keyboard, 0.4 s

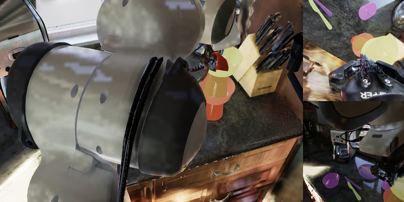R 176 609 723, 14 97 21, 53 -25 81, 2. Camera 860, 0 72 69, 100 0 0

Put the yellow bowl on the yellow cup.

> s1 x2
